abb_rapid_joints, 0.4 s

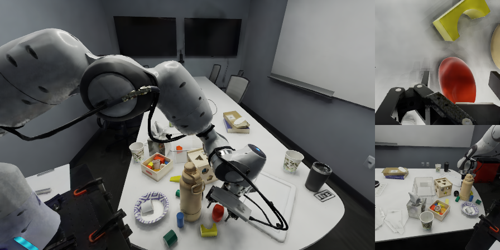R joints -28 62 -1 -85 6 130 -49, 524 -277 24, -24 20 -95, -23 94 26, 80. Camera 158 -478 657, 61 64 -46, 72 -69 0
MoveAbsJ [-27.9,62.2,-1.2,-85.3,6.0,130.0,-49.5], vmax, fine, tool0;
g_MoveTo 80.4;

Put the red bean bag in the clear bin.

MoveAbsJ [-28.2,62.5,-0.9,-85.0,6.1,130.1,-49.8], vmax, fine, tool0;
g_MoveTo 79.6;
